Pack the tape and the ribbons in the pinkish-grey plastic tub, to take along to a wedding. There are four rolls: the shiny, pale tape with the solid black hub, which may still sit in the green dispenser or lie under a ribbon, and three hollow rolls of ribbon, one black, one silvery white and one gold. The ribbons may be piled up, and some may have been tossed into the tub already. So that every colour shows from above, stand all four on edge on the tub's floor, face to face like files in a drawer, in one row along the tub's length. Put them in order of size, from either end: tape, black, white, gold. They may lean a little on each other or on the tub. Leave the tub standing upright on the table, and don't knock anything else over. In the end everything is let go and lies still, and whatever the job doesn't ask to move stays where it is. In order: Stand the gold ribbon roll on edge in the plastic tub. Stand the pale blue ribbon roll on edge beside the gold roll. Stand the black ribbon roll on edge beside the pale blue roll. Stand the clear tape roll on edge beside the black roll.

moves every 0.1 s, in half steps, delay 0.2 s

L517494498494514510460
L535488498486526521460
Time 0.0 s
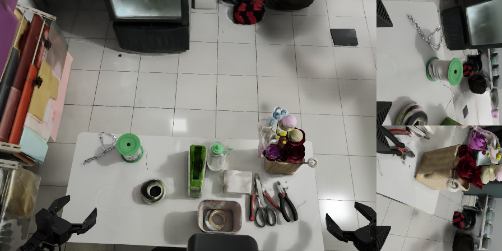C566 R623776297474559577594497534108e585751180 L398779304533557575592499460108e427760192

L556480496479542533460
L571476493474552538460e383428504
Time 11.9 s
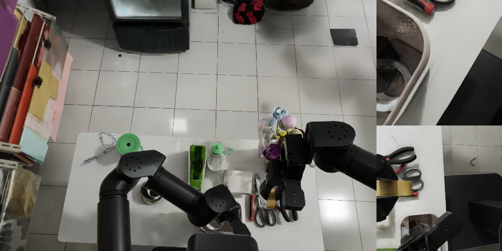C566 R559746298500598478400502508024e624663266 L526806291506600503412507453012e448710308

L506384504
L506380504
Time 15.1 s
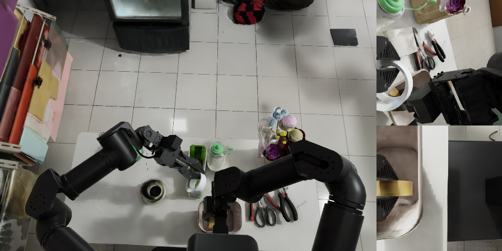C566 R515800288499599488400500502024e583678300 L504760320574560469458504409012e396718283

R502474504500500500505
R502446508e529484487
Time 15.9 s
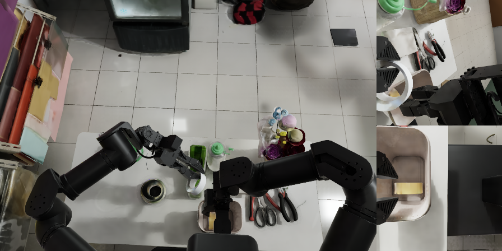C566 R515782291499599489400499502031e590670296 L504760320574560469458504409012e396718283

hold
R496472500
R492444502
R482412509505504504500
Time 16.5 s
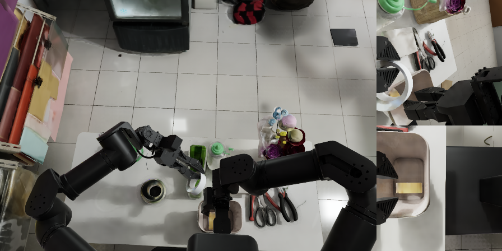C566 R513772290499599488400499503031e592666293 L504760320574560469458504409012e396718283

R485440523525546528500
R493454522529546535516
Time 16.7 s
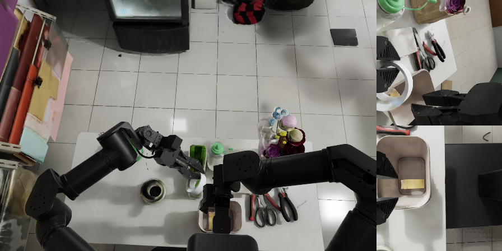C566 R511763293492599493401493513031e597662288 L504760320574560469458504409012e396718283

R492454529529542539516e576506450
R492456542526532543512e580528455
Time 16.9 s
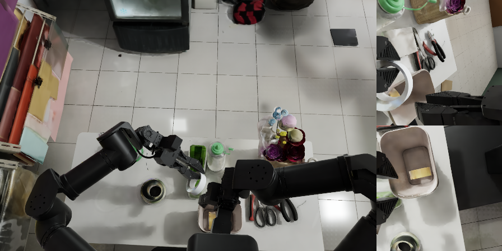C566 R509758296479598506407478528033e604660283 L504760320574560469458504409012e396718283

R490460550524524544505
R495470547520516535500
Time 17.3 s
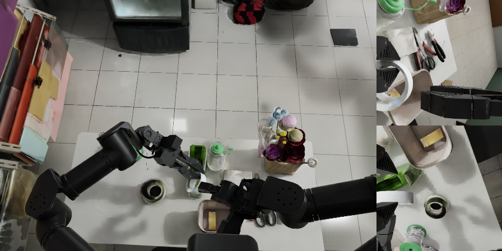C566 R507750305455585529424447537046e618665275 L504760320574560469458504409012e396718283

R504502503
R500502500
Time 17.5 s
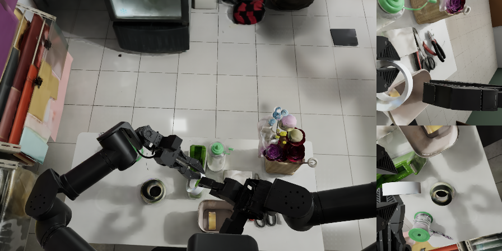C566 R507748308451581533428441537046e620667273 L504760320574560469458504409012e396718283

hold
hold
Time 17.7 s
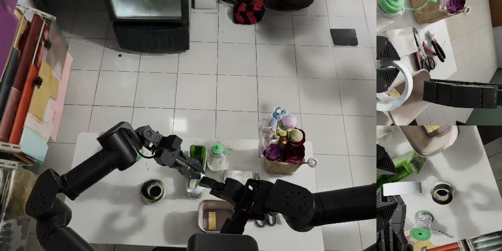C566 R507749308451581533428441538046e621668273 L504760320574560469458504409012e396718283

R490516507504492500500
R482528514511484499500
R481540512506490499500
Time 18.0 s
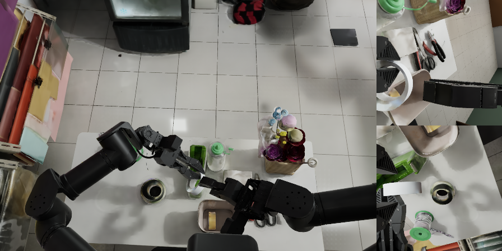C566 R506749309450580533428440535046e620668274 L504760320574560469458504409012e396718283

R480542510
R488528506499498498464
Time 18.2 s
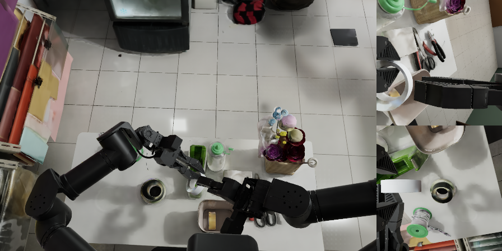C566 R504752310448579534427439530046e618668276 L504760320574560469458504409012e396718283

R496512502499498498464
R500502500500500500472
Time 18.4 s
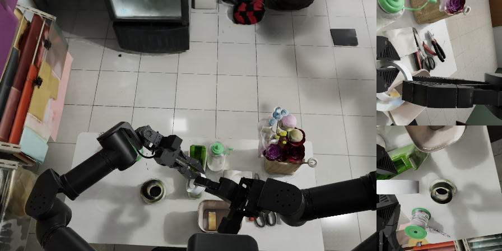C566 R502755311448579533426439529039e616669279 L504760320574560469458504409012e396718283

R497502499500500500487
R497502499500500500487 L500498500500500500520
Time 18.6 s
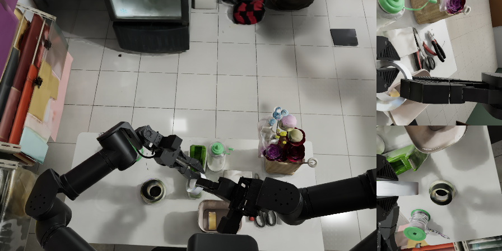C566 R502756311449579533426439529024e616669279 L504760320574560469458504409012e396718283

R499502498500500500487 L500498500500500500520
R499500498 L476480510502500499517
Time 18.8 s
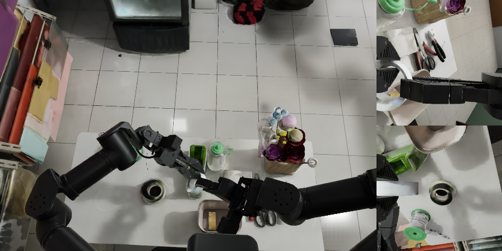C566 R502756311449579533426439529024e616669279 L504760320574560469459504409013e396718283

L450464521503500501507
R511502490499484494490 L419498521513504520540
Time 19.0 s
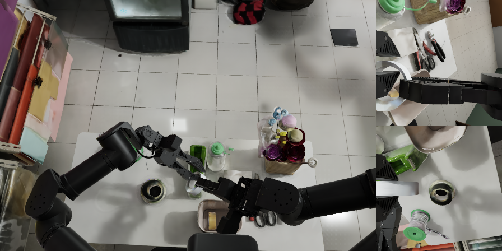C566 R502756311448579533426439529024e616669279 L503759320574559468457504410029e395717282

R519506479498470487490 L404540511523510536540
R536508477496458479490 L404572493528514546540
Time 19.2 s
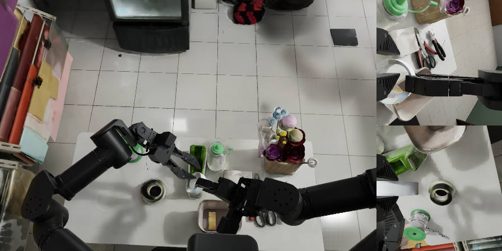C566 R502756308448580529423441525024e616669278 L495757323570565470456505410039e393715281

R543510469496448475490 L405588485531516552538
R554510466489456465490 L409592479532518553527
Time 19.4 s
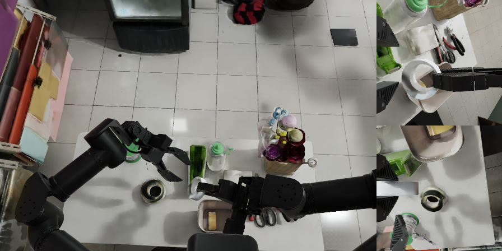C566 R505758304450584519416447514024e617668277 L485765323556578474451507413068e391713278

R559512457483466453490 L406594478531518552516
R551508454478484448490 L414588476527518549506
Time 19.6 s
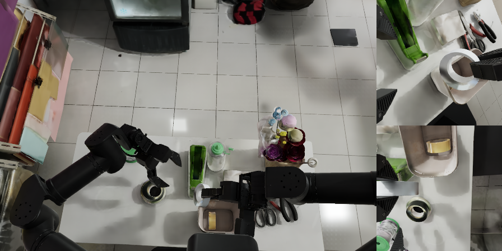C566 R511759300458590508409458501024e615665277 L475775322538591482445507417089e389712276

R544506458477500446490 L419582478525516545500
R535504467484506456490 L441562481520512535500
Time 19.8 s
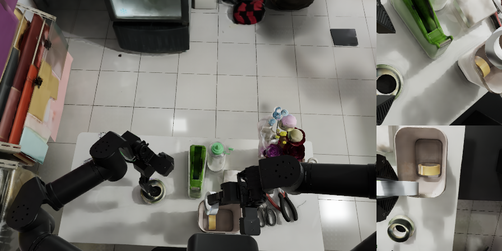C566 R517761294476597497403476497024e609660279 L465785320520598490438505421095e387711274

R524502477490506467490 L453548483513508525500
R512500489494504483490 L477526489505504513500
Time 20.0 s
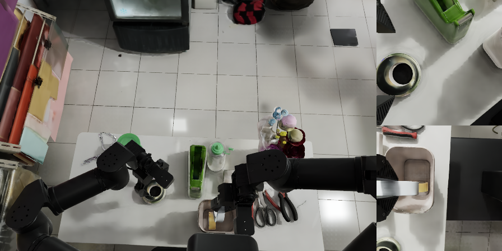C566 R521761290492599490400492500024e602656282 L459791319506600498434503425095e387712273

L491510491
hold
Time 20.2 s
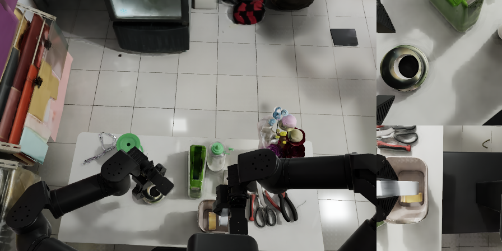C566 R522761289499599488400500502024e598654283 L456794318501600500433501426095e386712272

hold
hold
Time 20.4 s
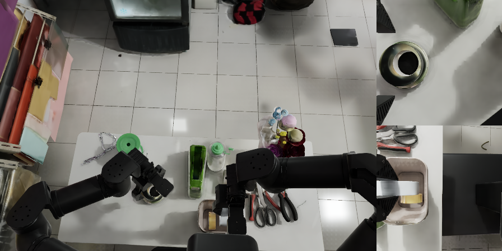C566 R522761289499599488400500502024e598654283 L456794318501600500433501426095e386712272

R500530500 L499522498
R500560500 L499544498
R502588495 L500556496
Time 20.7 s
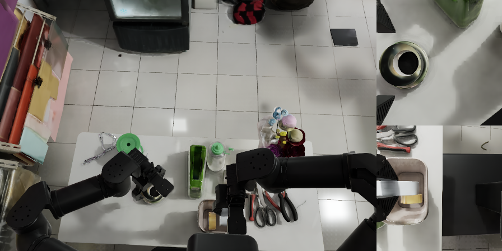C566 R522763289499599489400499502024e597655284 L456795318500600501433501426095e387713272

R501598493 L498556496
R501594493 L499550498
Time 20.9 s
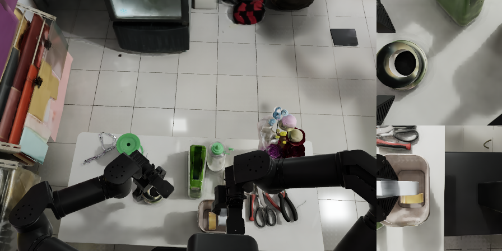C566 R522771290499599489400499502024e595658287 L456801317500600501433501426095e387714273

R499586494 L497546499
R498572496 L497528499500500500470
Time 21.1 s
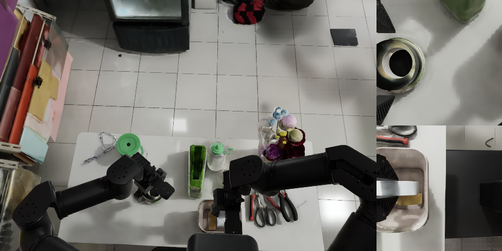C566 R521782289499599489400499502024e591664292 L456807317500600501433501426095e388716274

R500564496 L499512498500500500470
R493548499e489542522 L500502500500500500475
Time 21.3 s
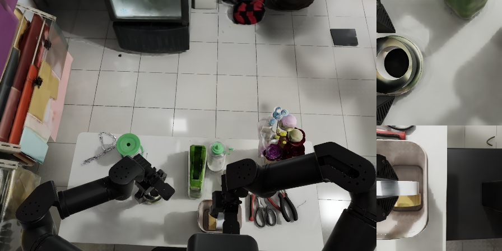C566 R521788289499599488400500502024e590667294 L456809317500600500433500426091e388717274

R487536497e488538517 L500502500500500500485
R474518498 L500472500500500500485
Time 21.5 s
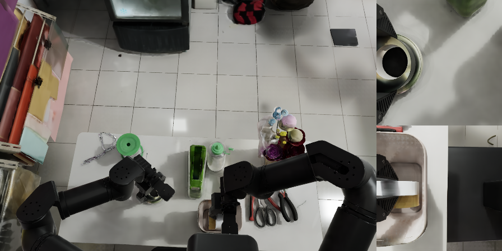C566 R521793289500599488400500502024e588670296 L456809317500600500433500426081e388717274

R466508499 L502440499500500500485
R476502501 L529412496500498478490
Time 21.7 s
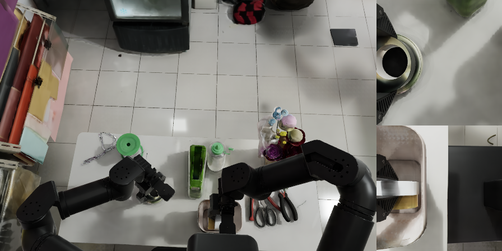C566 R518795289500599488400500502024e586673298 L455808316500600499433499426081e388716273

R492502502 L555404490498498456490
R501500502502500499514e513516503 L571406484495496442490
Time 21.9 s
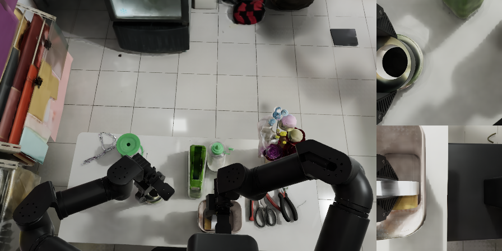C566 R516795289499599488400500502024e584674299 L458800315506600498433503426081e386714271

R500500500502500499507e514518502 L584412480495496433490
R498474501498502501505 L585416477494496431490
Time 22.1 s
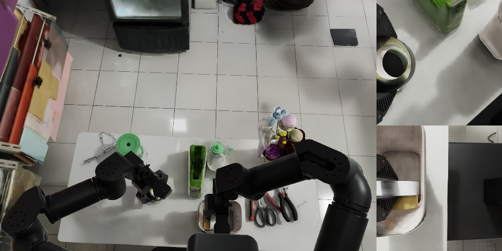C566 R516795289500599489400501502025e585675299 L466790312527596496436515425081e383711266

R500448504 L580420473491496433490
R497416517 L573430476492496439490
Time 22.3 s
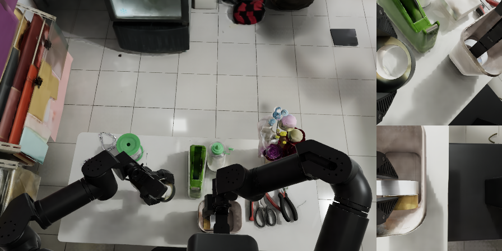C566 R516794288500599487400501502031e586675298 L476781309551586494442529424081e380710261

R497398517 L565438478492496444490
R483384520508502507500 L551452481493496456490
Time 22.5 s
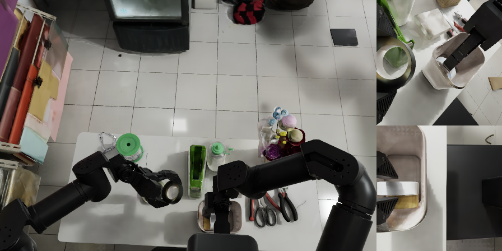C566 R516786289501599487400501503031e588671296 L484773307570571492451539422081e379710259

R473378518513506512500 L536468486494496467490
R455394516526516529516e560462451 L517484494496498484490
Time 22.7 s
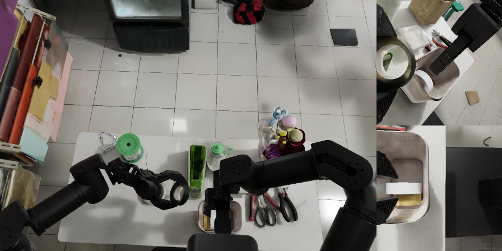C566 R514775291499599488400499504031e591666293 L490767305581558492459545421081e379711258

R440416519539526545516e570476449
R444432517539518550512
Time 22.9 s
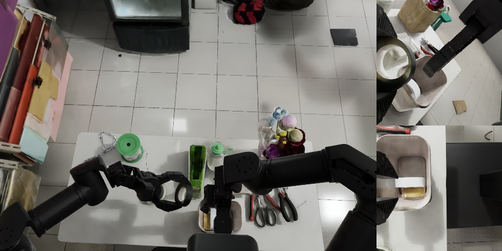C566 R509764293489599496401489509034e597661288 L492765304585552491463547420081e379711257

R448436526538508548505
R461452529529504539500
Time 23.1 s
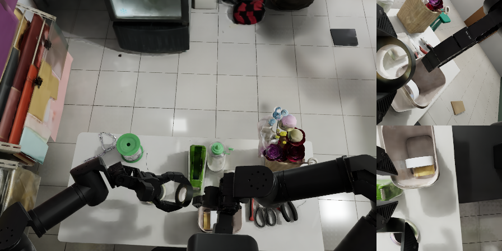C566 R503757295471595512406470513045e603660284 L492765304585552491463547420081e379711257

R471464522521500528500
R488484513509500513500
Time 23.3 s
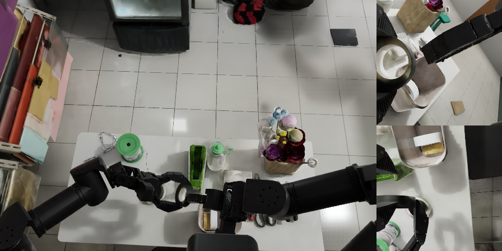C566 R498751298457587522412454510046e607660281 L492765304585552491463547420081e379711257

R500496504
R504500503
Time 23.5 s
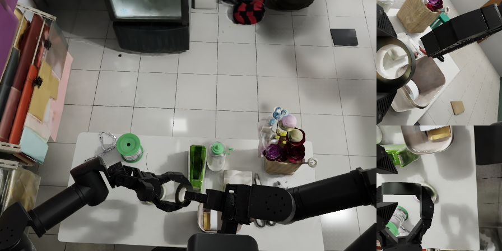C566 R496749300452584526415449508046e609661281 L492765304585552491463547420081e379711257

R502500504
hold
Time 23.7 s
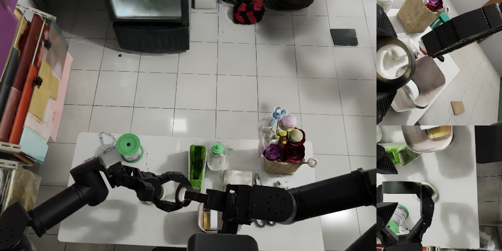C566 R496749299452584526415449508046e609661280 L492765304585552491463547420081e379711257

hold
hold
hold
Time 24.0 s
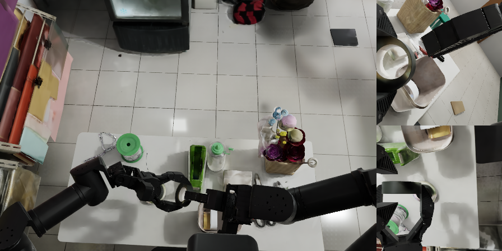C566 R496750299452584526415449508046e609661280 L492765304585552491463547420081e379711257

hold
hold
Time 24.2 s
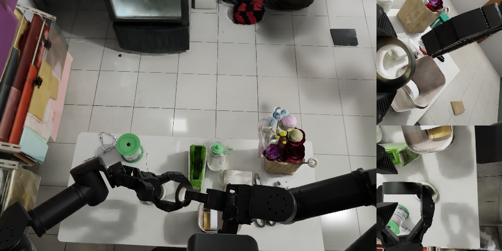C566 R496749300452584526415449508046e609662281 L492765304585552491463547420081e379711257

hold
R492516506
R483532511501502502500
R480542510
R482542505
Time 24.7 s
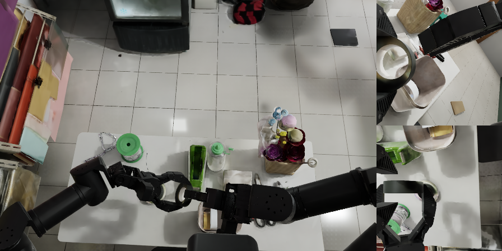C566 R494752302451583527415447508046e607663283 L492765304585552491463547420081e379711257

R490526503499498498464
R497512499499498498464
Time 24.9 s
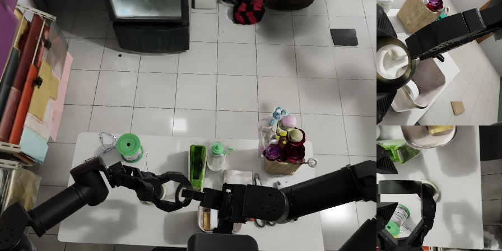C566 R492756303451583527415448508042e604664286 L492765304585552491463547420081e379711257

R500504500500500500472
R499504498500500500487
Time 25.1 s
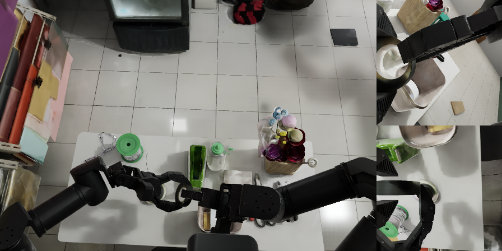C566 R492757303452583527415448508024e603664286 L492765304585552491463547420081e379711257

R499502498500500500487 L502498499500500500520
R499502498500500500487 L500498500500500500520
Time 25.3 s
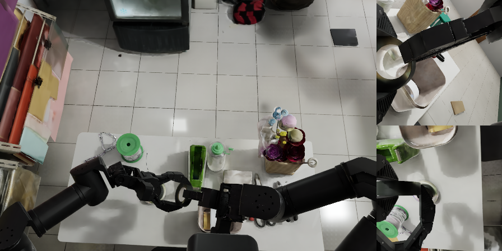C566 R492757303452583527415448508024e603664286 L492765304585552491463547420081e379711257

L474484502502500499517
L448470504500500500508
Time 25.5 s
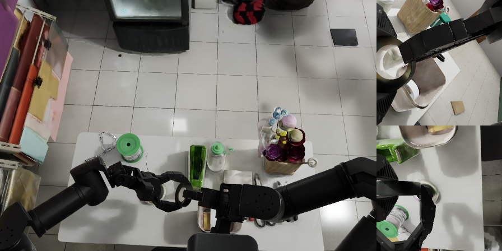C566 R492757303452583527415448508024e603664287 L492764304585552491463547420095e379711257

R520504490502488499490 L427504519503500523510
R540508482506476499490 L421544527507502544508
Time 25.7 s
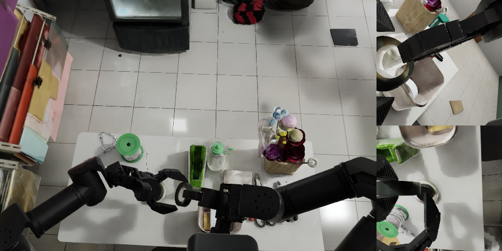C566 R492757303452583527415448508024e604664286 L488762304585552491463546420100e378710255

R574510478504472494490 L427574533510502560507
R593512471500468487490 L433592532511502566500
